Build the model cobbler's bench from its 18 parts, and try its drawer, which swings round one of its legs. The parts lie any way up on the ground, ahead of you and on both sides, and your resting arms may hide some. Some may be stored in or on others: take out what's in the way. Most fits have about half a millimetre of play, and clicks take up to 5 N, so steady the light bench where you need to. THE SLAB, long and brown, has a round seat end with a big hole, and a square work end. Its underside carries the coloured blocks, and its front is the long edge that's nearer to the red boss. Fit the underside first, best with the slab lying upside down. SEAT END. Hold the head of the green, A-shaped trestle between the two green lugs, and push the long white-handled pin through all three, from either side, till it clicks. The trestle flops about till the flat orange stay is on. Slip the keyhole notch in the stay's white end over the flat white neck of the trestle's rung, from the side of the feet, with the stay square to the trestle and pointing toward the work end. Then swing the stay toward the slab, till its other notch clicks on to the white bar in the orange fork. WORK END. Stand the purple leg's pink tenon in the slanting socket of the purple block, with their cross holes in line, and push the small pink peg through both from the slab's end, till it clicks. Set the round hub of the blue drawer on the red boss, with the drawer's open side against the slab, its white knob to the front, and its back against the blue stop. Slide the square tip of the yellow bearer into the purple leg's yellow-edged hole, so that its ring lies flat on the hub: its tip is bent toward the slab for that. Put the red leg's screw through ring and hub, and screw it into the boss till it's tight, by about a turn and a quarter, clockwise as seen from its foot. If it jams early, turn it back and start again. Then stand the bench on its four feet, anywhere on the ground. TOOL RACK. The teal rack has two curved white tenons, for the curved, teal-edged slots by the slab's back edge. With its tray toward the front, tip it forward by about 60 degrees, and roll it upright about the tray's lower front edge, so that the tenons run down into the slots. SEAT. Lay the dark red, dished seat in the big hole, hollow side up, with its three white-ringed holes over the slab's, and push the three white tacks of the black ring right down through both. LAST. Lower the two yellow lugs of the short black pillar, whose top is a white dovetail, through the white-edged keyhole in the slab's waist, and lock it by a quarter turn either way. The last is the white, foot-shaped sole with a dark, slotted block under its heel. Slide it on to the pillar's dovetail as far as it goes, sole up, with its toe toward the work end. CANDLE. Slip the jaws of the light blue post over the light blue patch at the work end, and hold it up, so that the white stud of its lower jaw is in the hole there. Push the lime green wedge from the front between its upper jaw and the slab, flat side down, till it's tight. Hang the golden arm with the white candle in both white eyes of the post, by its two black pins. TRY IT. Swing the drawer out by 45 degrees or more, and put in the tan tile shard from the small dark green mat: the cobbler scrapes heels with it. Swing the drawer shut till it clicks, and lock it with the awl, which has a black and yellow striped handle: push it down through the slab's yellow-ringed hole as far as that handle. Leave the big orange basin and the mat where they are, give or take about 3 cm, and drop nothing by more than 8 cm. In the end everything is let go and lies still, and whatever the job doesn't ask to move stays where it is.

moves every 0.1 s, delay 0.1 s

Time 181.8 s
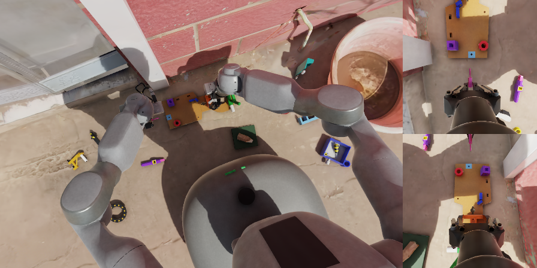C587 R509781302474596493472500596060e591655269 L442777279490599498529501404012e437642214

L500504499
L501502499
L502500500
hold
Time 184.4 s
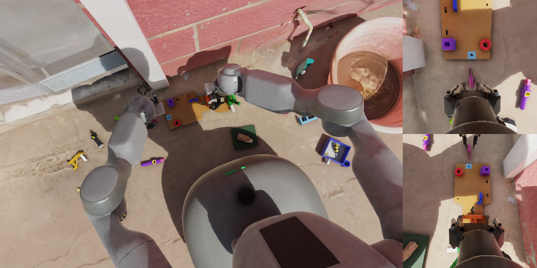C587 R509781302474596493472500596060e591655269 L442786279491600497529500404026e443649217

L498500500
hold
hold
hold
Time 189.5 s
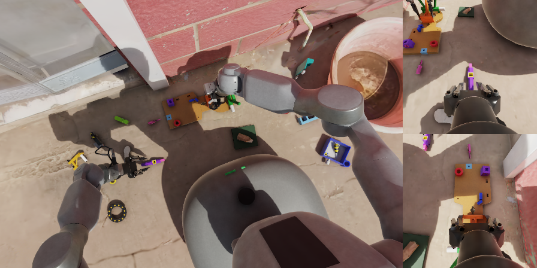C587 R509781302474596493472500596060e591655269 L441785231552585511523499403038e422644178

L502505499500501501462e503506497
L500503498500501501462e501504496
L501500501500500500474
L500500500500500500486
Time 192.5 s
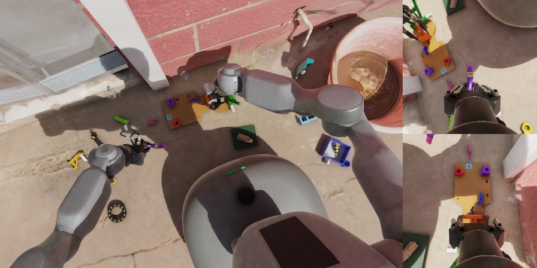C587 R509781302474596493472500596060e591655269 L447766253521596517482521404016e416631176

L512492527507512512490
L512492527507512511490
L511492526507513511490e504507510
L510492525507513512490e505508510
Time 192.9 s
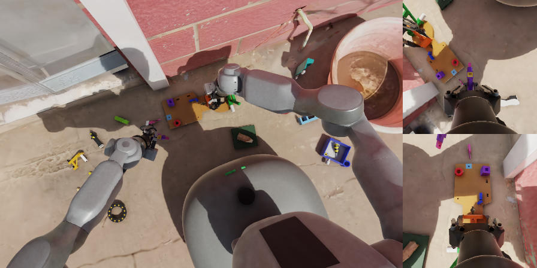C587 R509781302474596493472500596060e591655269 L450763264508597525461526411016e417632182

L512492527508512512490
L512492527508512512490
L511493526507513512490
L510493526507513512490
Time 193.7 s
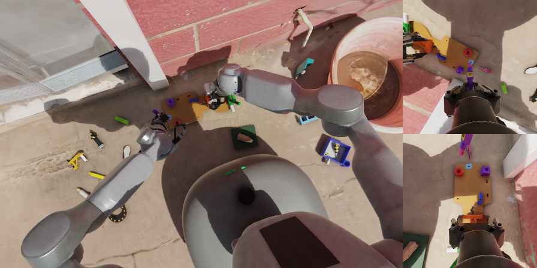C587 R509781302474596493472500596060e591655269 L457756286487587547425522438016e422636194

L507493526507512512490
L506493526507512512490
L506493526507512513490
L506493527507512513490
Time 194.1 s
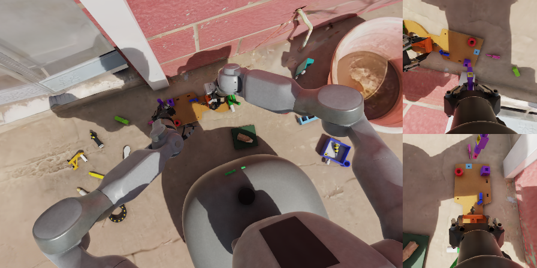C587 R509781302474596493472500596060e591655269 L461753297482579559412513455016e426638201

L507496526507512512490e511508513
L504499523506510511490e510508511
L502502512503506507490
L500508505502503503490
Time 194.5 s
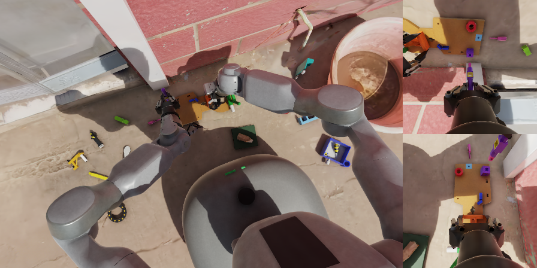C587 R509781302474596493472500596060e591655269 L465751308480569569404502470016e430640207

L498512502
L499514500500501502490
L500510501
L500509500
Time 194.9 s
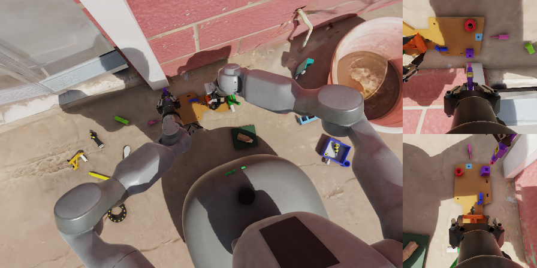C587 R509781302474596493472500596060e591655269 L464754308480568570404501472016e432642208

L499509499
L500509498
L500509498
L500507498
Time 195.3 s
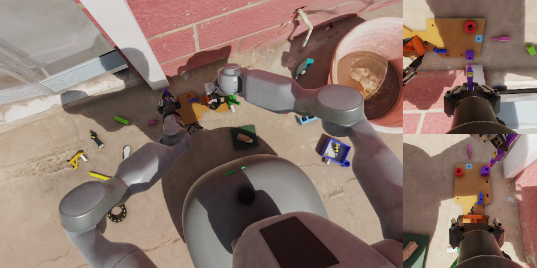C587 R509781302474596493472500596060e591655269 L464757308479568570404500472016e434644209

L500504498
L500502500
hold
hold
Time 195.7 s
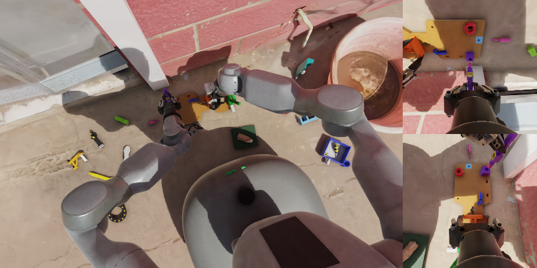C587 R509781302474596493472500596060e591655269 L464758308479568570404500472016e434645209

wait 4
L500502499
L499504499499500500490
L499505499
L499505500499500500490
L500505499
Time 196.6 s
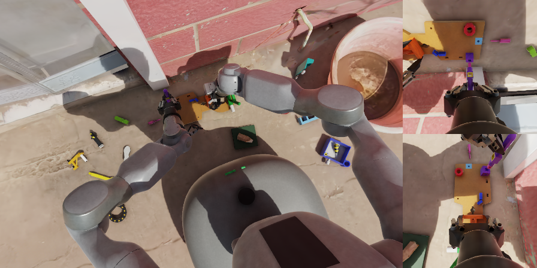C587 R509781302474596493472500596060e591655269 L464760308480569570404500472016e435645209

L500505498
L500503498
hold
hold
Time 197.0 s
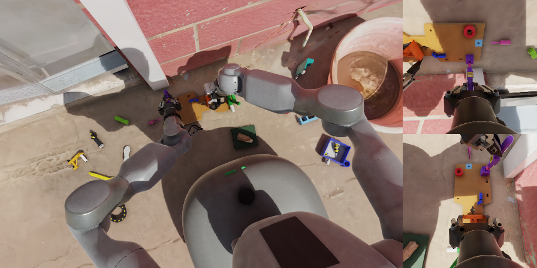C587 R509781302474596493472500596060e591655269 L464761307480569569404500472016e435646209

hold
L499502500499500499490
L499504500
L498503500
L499503500
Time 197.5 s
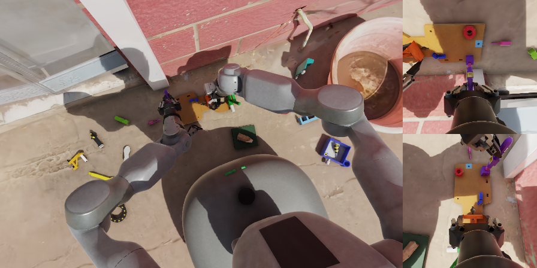C587 R509781302474596493472500596060e591655269 L464762307480570569404500472016e435646209

L501504500
L501504500
L500505499
L500506499
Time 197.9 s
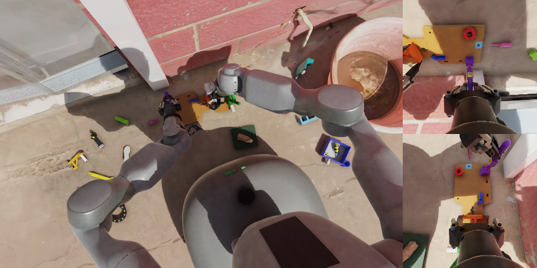C587 R509781302474596493472500596060e591655269 L464764307480570569404500472016e436647209

L501507498
L501505499
L500504499
L500505499
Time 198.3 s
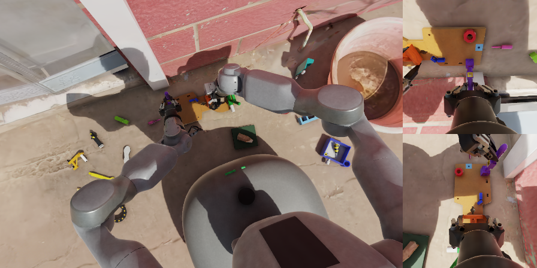C587 R509781302474596493472500596060e591655269 L464766307480570569404500472016e437648209

L500504499
hold
hold
hold
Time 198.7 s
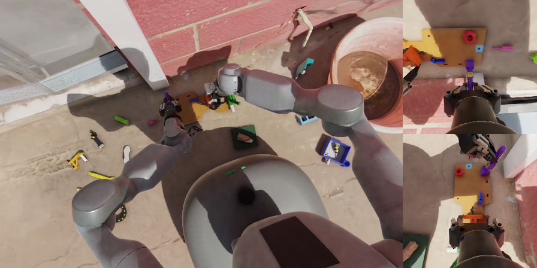C587 R509781302474596493472500596060e591655269 L465767306480570569404500472016e437649209

L500500500500500500515
L500500500500500500515
L500500500500500500513
hold
hold
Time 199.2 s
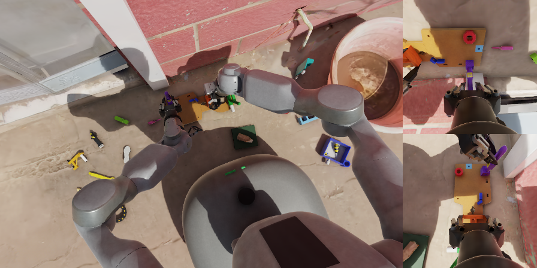C587 R509781302474596493472500596060e591655269 L464767306480570569404500472029e437649209

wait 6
L503491491
L506483483
L506479478499498498500
L505479477499495497500
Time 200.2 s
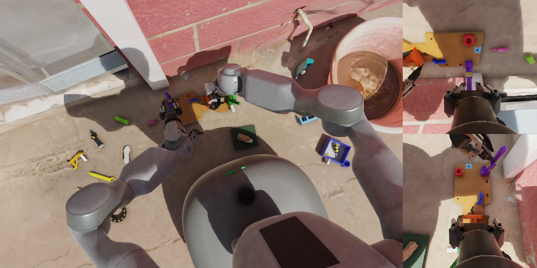C587 R509781302474596493472500596060e591655269 L466762301480570568404500471029e434646207

L499488483498488494500
L497497490497484492500
L492501495497482492500
L492503494496483492500
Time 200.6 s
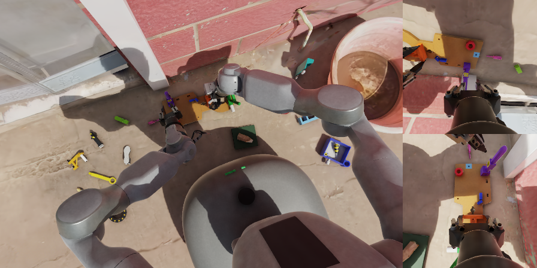C587 R509781302474596493472500596060e591655269 L464760295473575560413507452029e432646204

L491502495497483493500
L490502496497482493500
L491503494496482492500
L490502495497482493500e503510493
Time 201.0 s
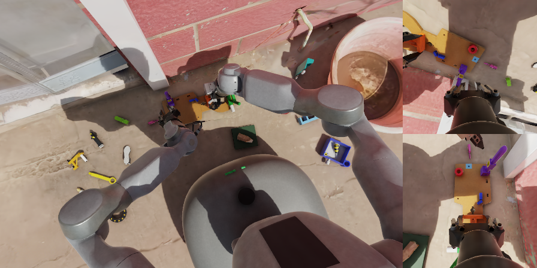C587 R509781302474596493472500596060e591655269 L461762292468582548428512431029e433648203

L489502495497483493500e503511492
L491504493496483492500
L489502495497482493500
L489503495497482493500
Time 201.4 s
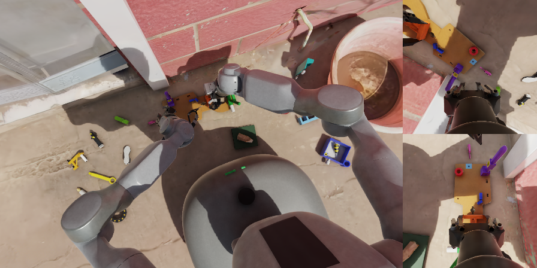C587 R509781302474596493472500596060e591655269 L457763289467587537446515417029e434651202

L490504493496482493500
L489503494497482493500
L490503495497482492500e505511494
L489503493496482493500e506511493
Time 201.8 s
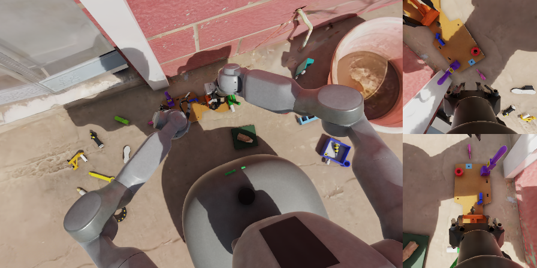C587 R509781302474596493472500596060e591655269 L454764286468592524470514406029e435653201

L490503493496482493500
L491503494497482492500
L489504494497482492500
L489504493496482493500
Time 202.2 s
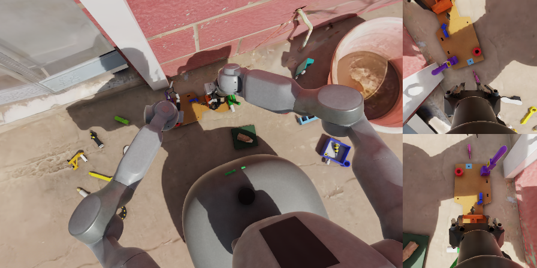C587 R509781302474596493472500596060e591655269 L450766283475596510499510401029e437656200

L493502496498489496500
L494501497498491496500
L495503495497489495500e505507498
L492502496498488496500e505507498
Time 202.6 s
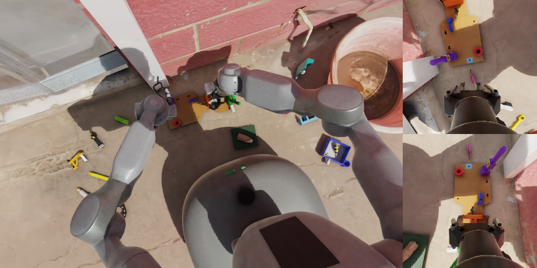C587 R509781302474596493472500596060e591655269 L448767281480598504514507401029e438657200

L494503495498489496505
L494502495497489495505
L493502496498488495500
L494500498499492497500
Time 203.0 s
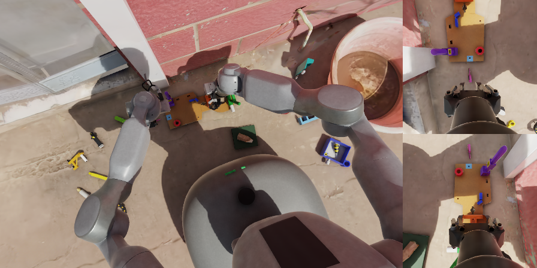C587 R509781302474596493472500596060e591655269 L446768279486599498529502404034e440659200

L497500499499497499500
hold
hold
hold
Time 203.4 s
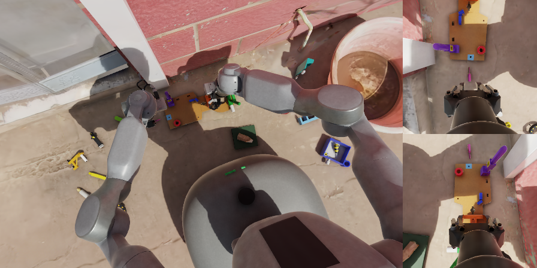C587 R509781302474596493472500596060e591655269 L445768279488599496534500406034e440659201

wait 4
L499514500
L497529499
L497525496
L495523494
L495525499501499500500
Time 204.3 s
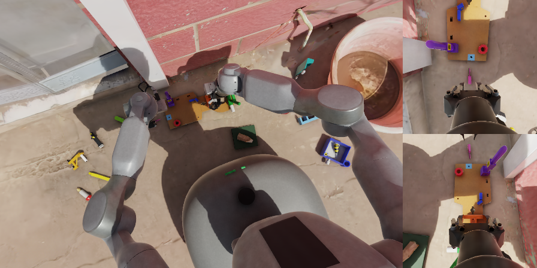C587 R509781302474596493472500596060e591655269 L444776279488599496533501406034e444661202

L497525496
L496520494
L497513498
L499511498
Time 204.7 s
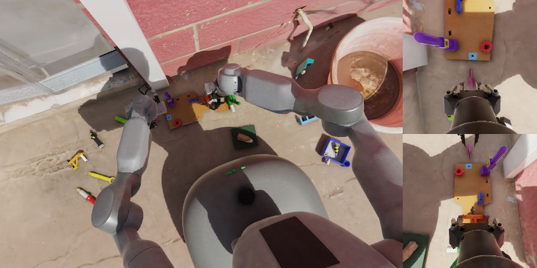C587 R509781302474596493472500596060e591655269 L443784279488599497534501406034e448664204

L499506498499499500466
L500503498499499500466
L500501499500500500478
L500500500500500500490
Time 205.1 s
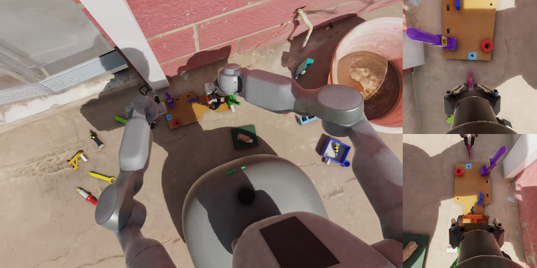C587 R509781302474596493472500596060e591655269 L443786278488599496535500406011e449664205

L500500500500500500490
L500500500500500500490
L500495500
L500491500
L499480500e490498490
L500472501e487496487
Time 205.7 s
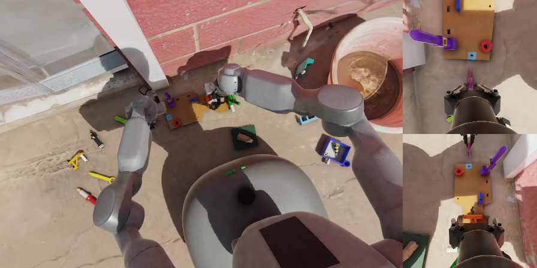C587 R509781302474596493472500596060e591655269 L442783278488599495535500406011e447663203

L502468503
L502469502
L500480503
L500492503
